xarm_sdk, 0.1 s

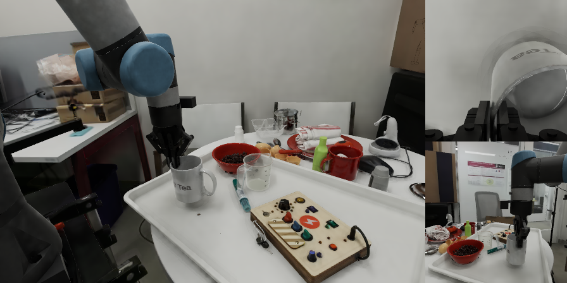R 348 127 130, -1 0 -100, 46 -89 0, 5. Camera 90 -358 406, 58 71 -39, 75 -66 -8
arm.set_servo_cartesian([348.0, 126.7, 129.7, -179.9, 0.3, 27.1])
arm.set_gripper_position(53)

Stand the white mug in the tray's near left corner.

arm.set_servo_cartesian([348.1, 127.5, 129.6, -179.9, 0.2, 27.7])
arm.set_gripper_position(0)
